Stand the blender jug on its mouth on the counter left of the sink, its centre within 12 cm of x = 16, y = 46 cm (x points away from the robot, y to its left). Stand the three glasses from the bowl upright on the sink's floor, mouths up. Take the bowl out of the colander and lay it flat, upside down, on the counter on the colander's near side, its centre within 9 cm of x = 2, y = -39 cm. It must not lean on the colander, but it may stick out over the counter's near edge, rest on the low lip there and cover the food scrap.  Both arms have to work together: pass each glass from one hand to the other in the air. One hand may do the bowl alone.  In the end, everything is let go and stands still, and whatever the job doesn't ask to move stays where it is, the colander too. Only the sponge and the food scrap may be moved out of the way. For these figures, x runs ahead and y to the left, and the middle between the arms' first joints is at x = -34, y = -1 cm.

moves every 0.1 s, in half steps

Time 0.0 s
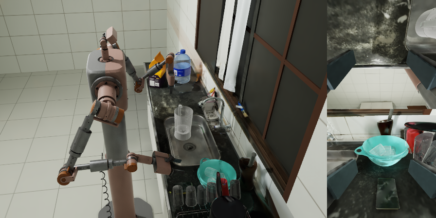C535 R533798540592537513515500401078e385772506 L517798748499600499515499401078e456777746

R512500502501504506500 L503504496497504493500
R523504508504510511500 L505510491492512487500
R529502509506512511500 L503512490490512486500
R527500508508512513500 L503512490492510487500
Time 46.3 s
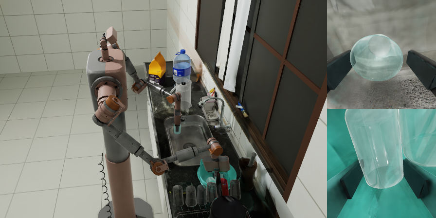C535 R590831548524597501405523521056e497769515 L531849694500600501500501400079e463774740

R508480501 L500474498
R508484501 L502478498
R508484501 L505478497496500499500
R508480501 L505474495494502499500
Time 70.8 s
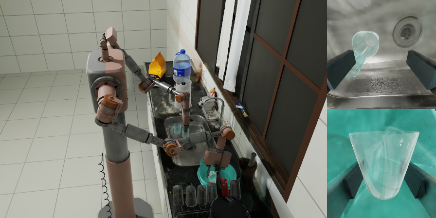C535 R577820539482593467402482502052e514754536 L545835674501600501505501400078e479762722

R499486504e496502512 L493484481500490500500
R497486506 L493482481500488500500e507492495
R497488504 L495484483500488502500e509490497
R499488504 L494484485500490502500
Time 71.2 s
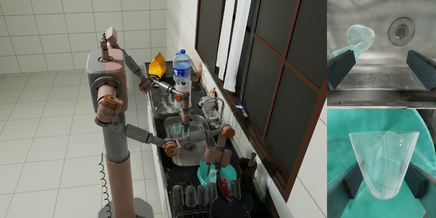C535 R577817540482593467402482503052e513754537 L544832670500600501515501401078e479761720

R499486504 L493482481500488500500
R497486504 L493486483500488500500
R497486504 L495484483500488500500
R499486504 L495482481500488500500
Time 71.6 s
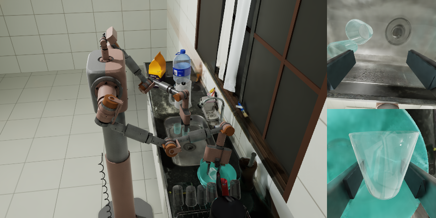C535 R577814540482593467402482503052e513754538 L543828666500600501524501403078e480761718

R499488504 L495484481500490500500
R497488504e498502512 L493484483500488500500e509490497
R497486506e498502514 L493482481500486500500e510488498
R499488506 L495484483500490500500
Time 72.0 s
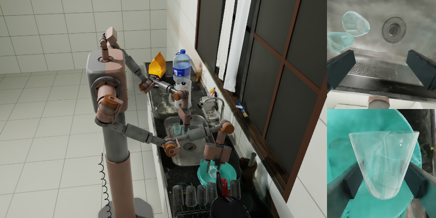C535 R576811541482593467402482502052e513754539 L541825662500600501533501406078e480760716

R499486504 L495484483500490500500
R497484504 L493482481500488500500
R497488504 L495482481500490500500
R499488504 L495484483500490500500
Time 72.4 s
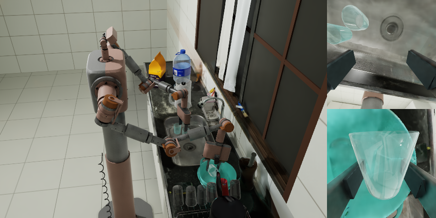C535 R576809542482593467402482502052e513754539 L540822659500600501541501409078e481759713

R499486504 L493482481500486500500e509488493
R499486504 L495484483500488500500e510486498
R497486504 L495484483500490500500
R497484504e498500514 L493482481500488500500
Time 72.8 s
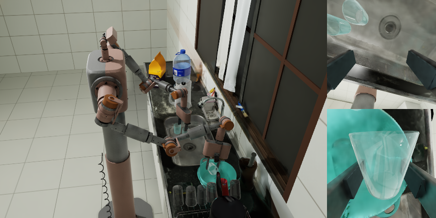C535 R575806543482593467402482502052e513753540 L539818655500600501550501413078e482757712

R499486504e498500516 L495484483500490500500
R499488506 L495484483500488500500
R497486506 L493482481500486500500
R497488504 L493484481500490500500e514480498
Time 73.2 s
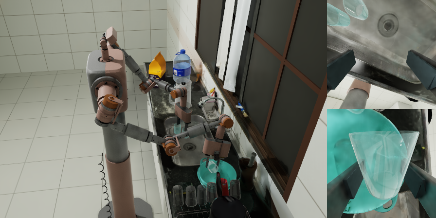C535 R575804544482593467402482502052e513753541 L537814651500600501558501419078e482756709

R500494502 L497490491
hold
hold
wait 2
R490496523497486491500
